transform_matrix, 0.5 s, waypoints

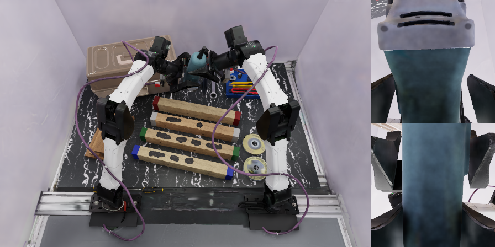R 447 1 310, 14 82 -56, -97 -1 -25, 55. L 464 -14 245, 18 -75 -64, 97 1 26, 91. Camera -179 11 947, 51 2 -86, 1 -100 -2
right matrix: 0.209 -0.969 0.135 0.447 -0.572 -0.008 0.820 0.001 -0.794 -0.249 -0.555 0.310; gripper: 0.055
left matrix: 0.187 0.967 0.175 0.464 0.661 0.008 -0.750 -0.014 -0.726 0.256 -0.638 0.245; gripper: 0.091

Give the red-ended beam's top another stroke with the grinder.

right matrix: 0.205 -0.970 0.127 0.447 -0.565 -0.012 0.825 0.001 -0.799 -0.241 -0.551 0.310; gripper: 0.014
left matrix: 0.176 0.971 0.162 0.463 0.672 0.002 -0.741 -0.014 -0.719 0.239 -0.652 0.244
